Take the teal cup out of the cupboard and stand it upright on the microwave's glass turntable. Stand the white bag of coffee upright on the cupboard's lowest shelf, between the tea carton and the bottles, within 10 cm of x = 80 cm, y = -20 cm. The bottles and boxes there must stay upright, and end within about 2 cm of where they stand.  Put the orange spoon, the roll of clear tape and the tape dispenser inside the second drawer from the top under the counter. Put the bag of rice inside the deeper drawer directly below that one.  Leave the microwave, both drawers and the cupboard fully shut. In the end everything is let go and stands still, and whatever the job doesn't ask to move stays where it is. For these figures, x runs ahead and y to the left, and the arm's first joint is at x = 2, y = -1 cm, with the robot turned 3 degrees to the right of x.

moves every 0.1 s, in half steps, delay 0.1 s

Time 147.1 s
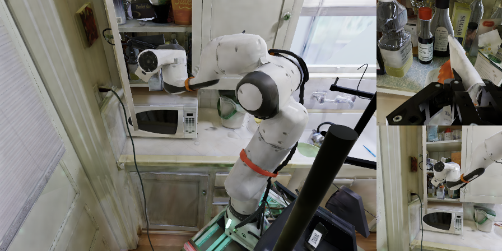C537 R459600517494537593599494509016e553564383

R514482502
R509490497
R505498495
R505500495
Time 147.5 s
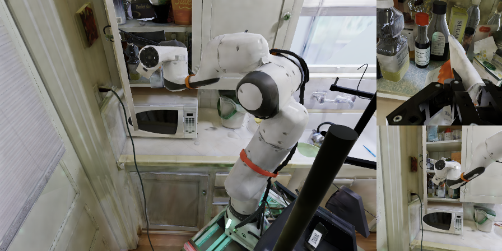C537 R460598518494537593599492509016e553564383

R503502494
R503504494
R503504494
R503504494
R505504497
R505502497
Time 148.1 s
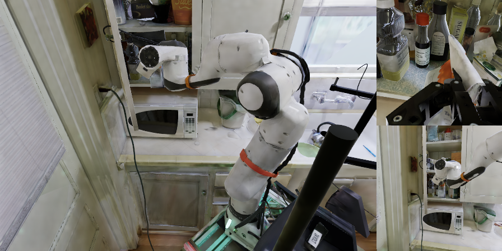C537 R460598518494537593599491510016e553564383

R502502498
hold
hold
hold
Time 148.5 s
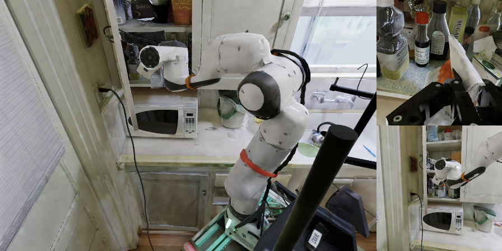C537 R461598517494537593599491510016e553564382

R500500514500502500490
R500502528500504498490
R497506568499510496490
R493508606499514494490
R486510640501516492490
R477514660501518492490
